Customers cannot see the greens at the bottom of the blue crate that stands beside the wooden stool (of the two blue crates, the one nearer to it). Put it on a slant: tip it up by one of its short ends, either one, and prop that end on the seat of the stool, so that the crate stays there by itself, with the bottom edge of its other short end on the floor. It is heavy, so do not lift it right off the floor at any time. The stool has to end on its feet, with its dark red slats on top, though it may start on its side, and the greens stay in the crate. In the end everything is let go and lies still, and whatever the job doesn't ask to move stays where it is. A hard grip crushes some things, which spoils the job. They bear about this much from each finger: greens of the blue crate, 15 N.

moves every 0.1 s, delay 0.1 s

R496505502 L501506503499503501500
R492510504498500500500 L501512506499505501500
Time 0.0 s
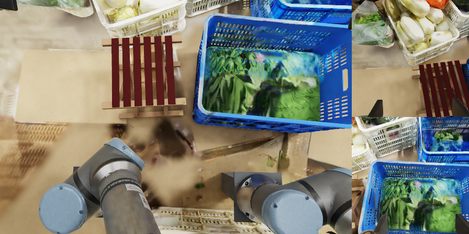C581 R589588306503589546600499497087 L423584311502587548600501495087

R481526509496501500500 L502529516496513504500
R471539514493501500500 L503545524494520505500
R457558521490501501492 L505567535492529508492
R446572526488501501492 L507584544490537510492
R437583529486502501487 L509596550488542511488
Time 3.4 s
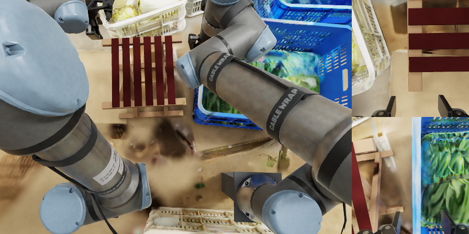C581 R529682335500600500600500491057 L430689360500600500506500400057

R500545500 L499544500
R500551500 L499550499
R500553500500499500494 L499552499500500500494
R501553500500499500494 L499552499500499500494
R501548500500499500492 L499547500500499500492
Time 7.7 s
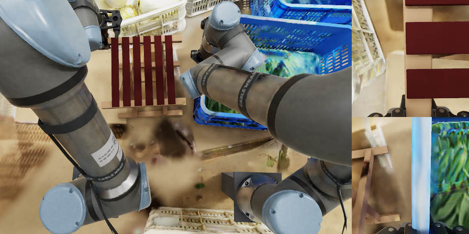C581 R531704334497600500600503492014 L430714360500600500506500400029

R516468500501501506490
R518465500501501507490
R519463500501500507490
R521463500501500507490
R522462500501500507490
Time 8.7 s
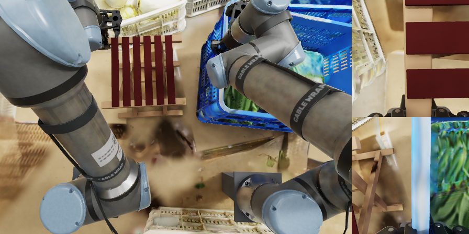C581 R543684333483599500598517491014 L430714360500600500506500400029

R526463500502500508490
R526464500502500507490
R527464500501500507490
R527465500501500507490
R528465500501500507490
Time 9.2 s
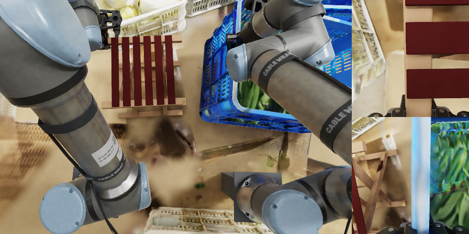C581 R550674333475597501597525492014 L430714360500600500506500400029

R529465500501500508490 L500499499500499500490
R529466500501501508490 L500498499
R530466500502501508490 L494498488500491500490
R530467500502501508490 L489498478499484500490
R531467500502500507490 L486496465498476499490
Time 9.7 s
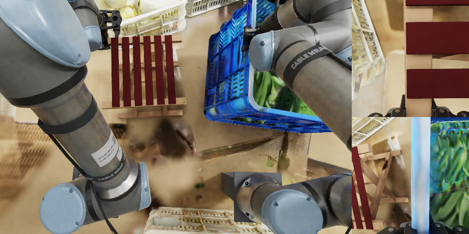C581 R559664332468595501594532492014 L429714359500600500509500400029

R532467500502500507490 L484494455497470499490
R532468500501500507490 L487492447496466499490
R533468500501500507490 L491491442496464498490
R533469500501500507490 L498489439495463498490
R534469500502500507490 L505489437495463497490
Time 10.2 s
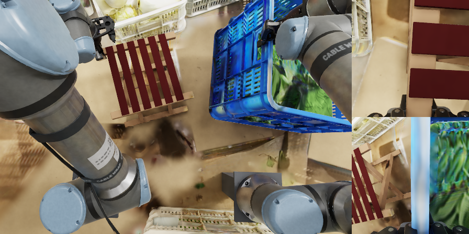C581 R568655331461592502592540492014 L425713345501600496538496408029

R534470500502500507490 L513489435495462497490
R535470499502501507490 L520490433496462496490
R535471499502501507490 L529492433497462497490
R535472499502501507490 L536494433498462498490
R536472499501500508490 L547496434499462499490
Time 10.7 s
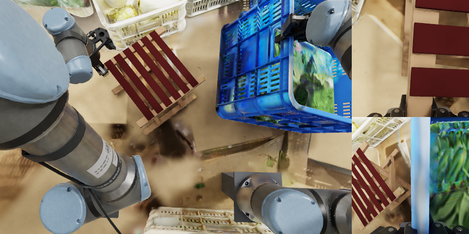C581 R578647330454589503588546492014 L430710325507600493571490430030

R536473499501500508490 L554498435499462499490
R536474499501500508490 L565499440500463499490
R536475499501500508490 L573499445500464500490
R537475499501500507490 L581499456500466500490
R537476499501500507490 L587499465500468500490
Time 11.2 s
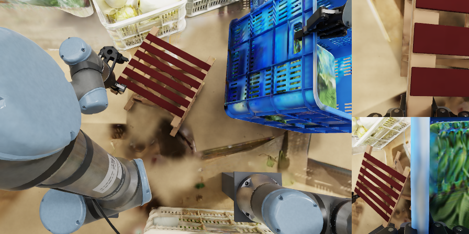C581 R589640329447584504584553492014 L447709306510599495592489463030

R536478499501500507490 L591499478501473500490
R534480500501500506490 L593499487501478500490
R527484500501500505490 L593499496501484500490
R521487501501501504490 L592500502500490499490
R514491501 L581500504500494499490
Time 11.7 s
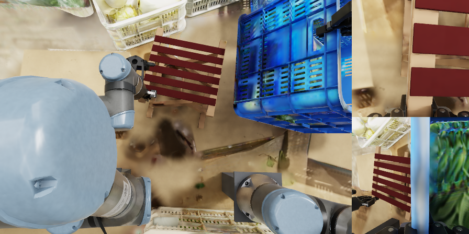C581 R599634329441581504580559493014 L473709300510599498599490489030

R509494501 L571500503500497499490
R505496502 L553500501
R503497502 L538500500
R502498502 L521504498501500502490
R501498502 L508508496501500504490
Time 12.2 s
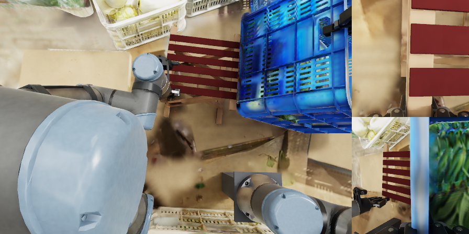C581 R601632328440580504579561492014 L493709300511599498599489493030

R501498502 L499511494501500506514
R501499502 L493513494501500508500
R501499502 L492512494501500507525
R501499502 L493510494501500506525
R501499502 L495507496500500504525
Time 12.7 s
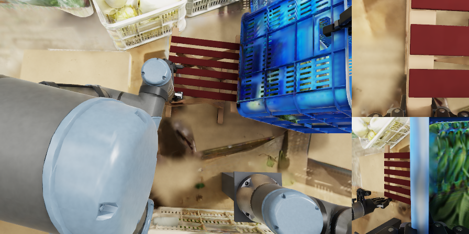C581 R601632328440580504579561492014 L493712299504600500600496493043

R501499502 L497504497500500502511
R501499502 L498503498500500501505
R501499502 L499502499
R501499502
R501499502
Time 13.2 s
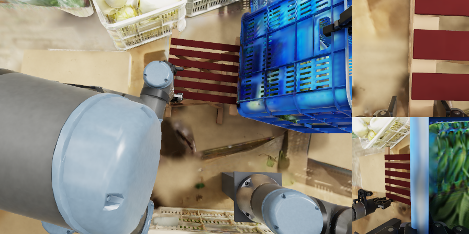C581 R601632328440580504579561492014 L492713298502600500600498493055

R501499502
R501499502
R501499502
R499500502 L500495500
R497501502 L500491500
R492504503501500498490 L500479500
R487507503501500497490 L500467500
R482510503501500495490 L490450501
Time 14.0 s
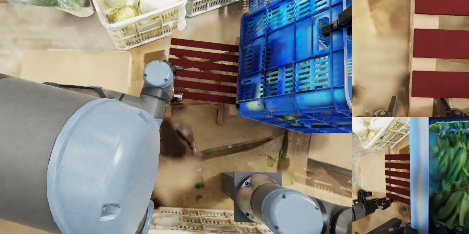C581 R600633328440580504579561492014 L492712298502600500600498493055

R478512504501500494490 L480436503
R478512504501500494490 L470433504
R479512504500500495490 L462434504
R482509503500500496490 L465447503
R486507503500500497490 L470458502
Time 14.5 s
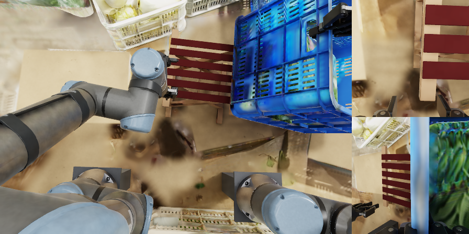C581 R594636329443582504582557492014 L486695298502600499600498493055

R490505503 L480473502
R493503503 L488483502
R496501502 L494491502
R498500502 L497495501
R499499502 L499497501
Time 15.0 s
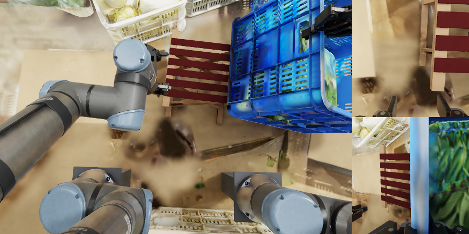C581 R591638329445583504583555492014 L480687299502600499600498493055

R499499502 L499498501
R499499502 L500498501
R499499502
R499499502
R499499502
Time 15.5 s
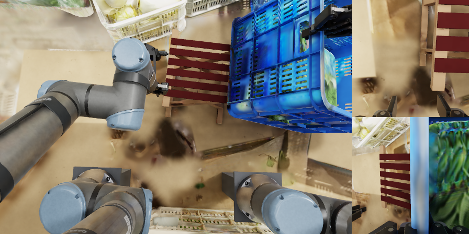C581 R591638329445584504583555492014 L479686299502600500600498493055

R499499502501500499514
R499499502501500499512
R500498502501500499534
R500498502501500500534
R502494502501500500534
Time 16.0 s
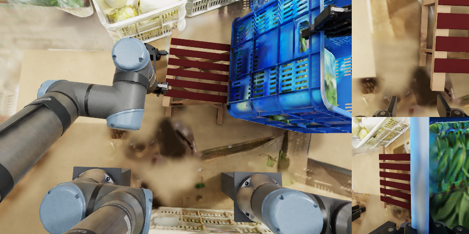C581 R591638329446584504584554492020 L479686299502600500600498493055

R505491501501500500522
R512481500500500500515
R518472499
R526456498
R533443498
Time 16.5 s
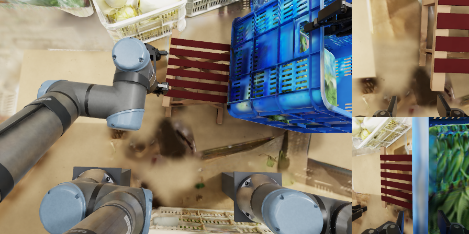C581 R593634330446584504583554492048 L479686299502600500600498493055

R534435498
R534431498
R528441498
R522453498
R514469498
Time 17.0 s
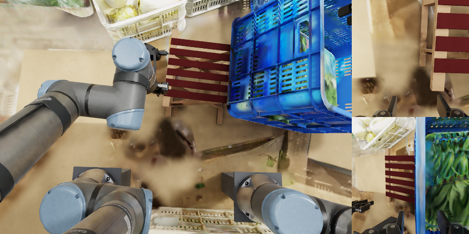C581 R603616329446584504584554492048 L479686299502600500600498493055

R509482499
R505491500
R503496500
hold
hold
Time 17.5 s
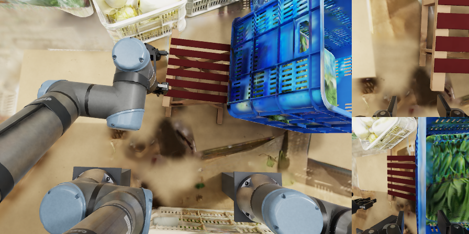C581 R605610328446584504584554492048 L479686299502600500600498493055

hold
hold
hold
hold
hold
